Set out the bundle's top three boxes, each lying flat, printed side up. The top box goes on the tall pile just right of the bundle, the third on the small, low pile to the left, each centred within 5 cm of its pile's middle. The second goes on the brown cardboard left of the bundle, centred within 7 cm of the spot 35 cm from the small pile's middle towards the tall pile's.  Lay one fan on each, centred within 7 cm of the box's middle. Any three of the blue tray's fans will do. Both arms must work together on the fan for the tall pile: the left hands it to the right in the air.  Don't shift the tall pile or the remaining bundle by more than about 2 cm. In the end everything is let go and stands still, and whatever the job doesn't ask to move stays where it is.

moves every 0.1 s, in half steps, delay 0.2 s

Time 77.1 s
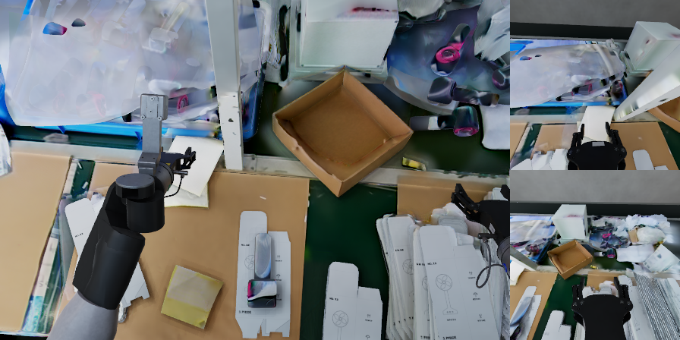C568 R600708326501557582600502498071e639697207 L461745363506574567600499492052e429718247

L493502621506506501500
L492500617508506501500
L494500612508506501500
L499502595506504499500
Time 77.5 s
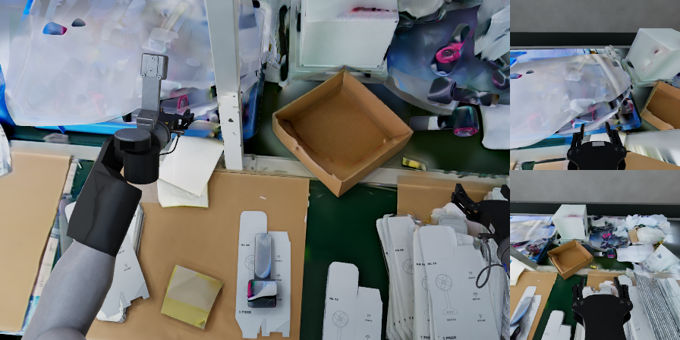C568 R600708326501557582600502498071e639697207 L459746387509571570599500487052e428709264

L501500581504504499500
L502498561
L501496546502502500500
L504496526
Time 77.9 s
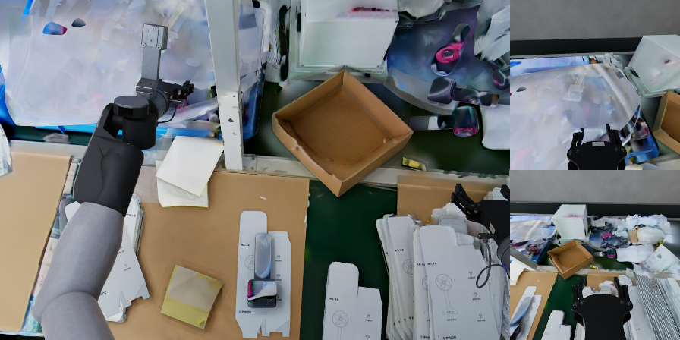C568 R600708326501557582600502498071e639697207 L458748405512568572599500483052e434702277

L503498508
L504498501
L504498501
L504498501
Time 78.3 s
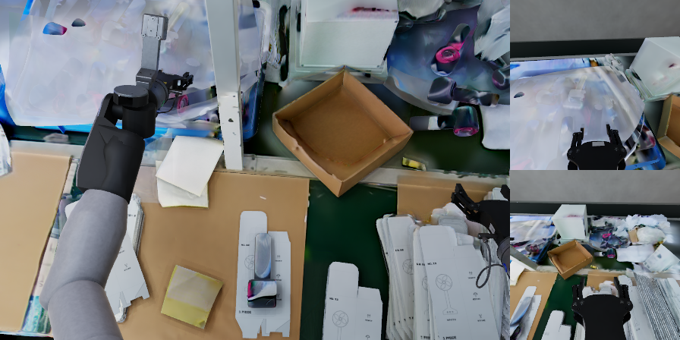C568 R600708326501557582600502498071e639697207 L458747409513568572598500483052e436700281

L504498501
L504500501
hold
hold
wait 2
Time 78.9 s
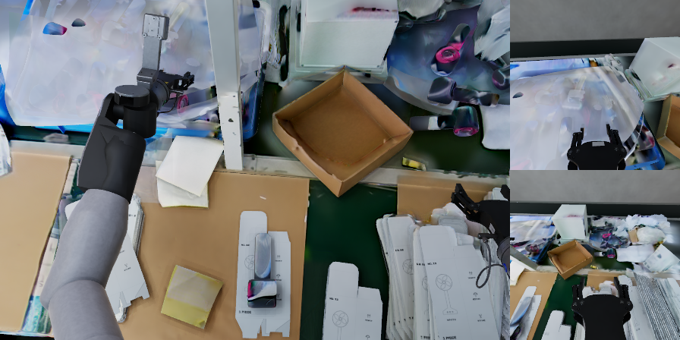C568 R600708326501557582600502498071e639697207 L459747409513568573598500483052e438699282

L504516512498502500500
L507534521496504501500
L508542523
L503540522496502501500
L503540516
L500538514
